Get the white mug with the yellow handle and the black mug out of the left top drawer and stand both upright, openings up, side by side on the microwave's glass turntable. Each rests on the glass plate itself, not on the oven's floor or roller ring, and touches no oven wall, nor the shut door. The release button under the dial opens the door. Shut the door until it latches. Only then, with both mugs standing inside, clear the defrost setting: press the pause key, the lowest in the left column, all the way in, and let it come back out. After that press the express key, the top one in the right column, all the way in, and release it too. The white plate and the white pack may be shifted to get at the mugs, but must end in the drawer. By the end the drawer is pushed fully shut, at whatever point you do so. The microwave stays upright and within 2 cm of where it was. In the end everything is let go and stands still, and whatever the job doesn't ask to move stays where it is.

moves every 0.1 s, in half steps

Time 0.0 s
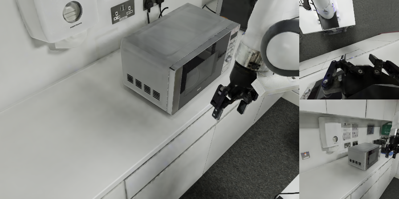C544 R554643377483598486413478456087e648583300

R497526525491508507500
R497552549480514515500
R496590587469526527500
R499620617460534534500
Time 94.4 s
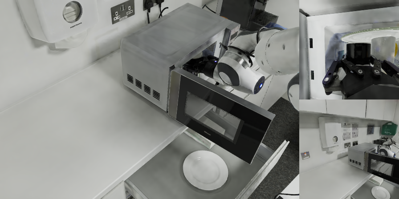C544 R543680496441526577421502439080e599592360

R461534554494502499490
R466536545494502499490e443548528
R473540534494502499490e449542522
R479544525494502499490
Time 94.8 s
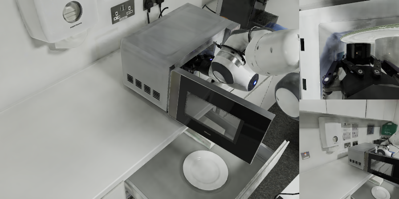C544 R540682500442527577421502439080e595595363

R482538517
R486530514
R488522514
R488518514
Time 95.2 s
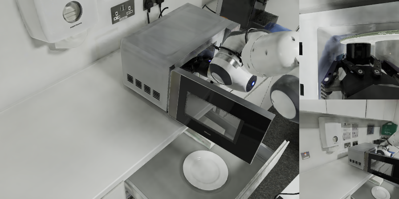C544 R540684500442528577421502439080e593597364

R488518514
R488518512
R489516508
R495510505
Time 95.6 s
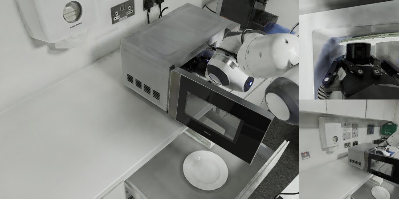C544 R538686502442528576421501439080e591599365

R500504502
R504498501
R506496499
R506498497
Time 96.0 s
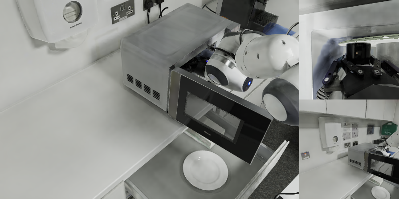C544 R538687502442529576420501440080e590600365

R503498495
R501498496
R501498496
R501498496
R501498496
R501498496
R503498495500500500514
R503498493500500500508
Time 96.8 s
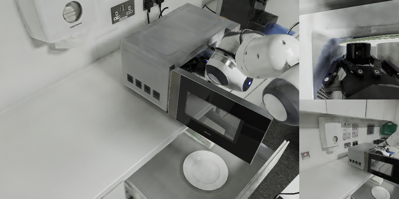C544 R538687503442529577420501440082e590599365

R506498489500500502508
R510500484
R518506473
R527510462
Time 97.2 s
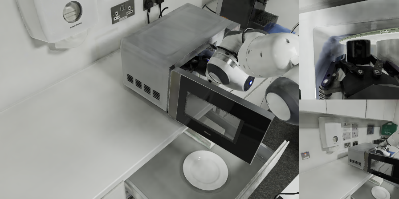C544 R539685502443528577420500440087e591598364

R530510455
R531508449e516472469
R533506447e515472465
R530504443504496497500
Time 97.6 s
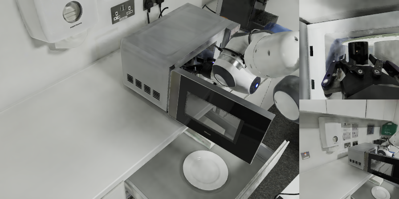C544 R544685498444529577419499442087e594595361

R535502436504494497500
R541500433506494499500
R555494419506494499500
R568490407506494501500
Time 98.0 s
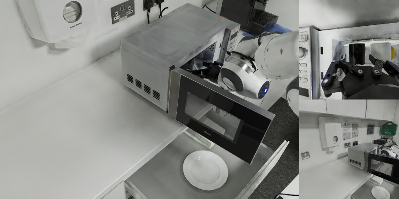C544 R551685489445531577419499442087e599590356

R573488401506494501500
R570484397506492501500
R547486420506492501500
R522488444506490501500
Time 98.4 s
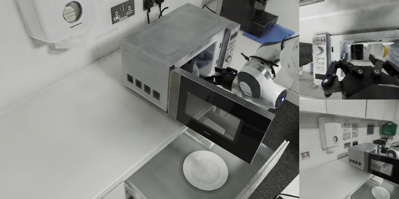C544 R561684479445530578418499443087e610584350

R501490465506490501500
R493496479508490499500
R490502487508490497500
R493504491508492497500
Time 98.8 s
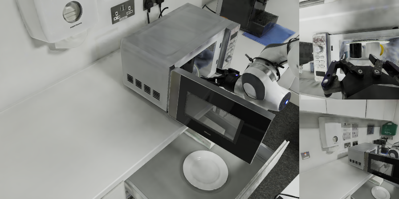C544 R561683476444529577419499442087e613582348

R497504494506494497500
hold
hold
hold
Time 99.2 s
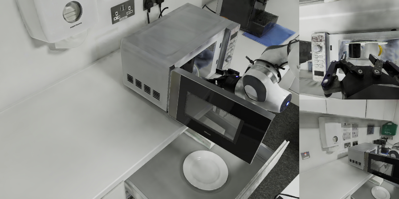C544 R561683475442528577420501440087e613582348

hold
hold
hold
R508474489487494506460
R517446475478490513460
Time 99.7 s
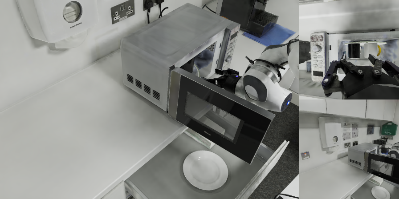C544 R560683474440529575422499437080e615582347

R529412462469486521460
R542386452465488523460
R550368438467490523460
R554360428469492523460
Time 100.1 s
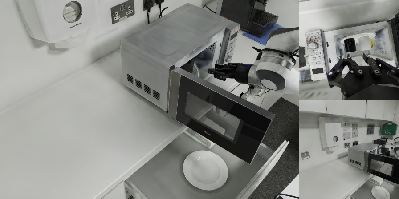C544 R564670469431534563429484431044e628579340

R554356413475494520460
R553354403480496515461
R547358392489498510470
R540360385496500503479
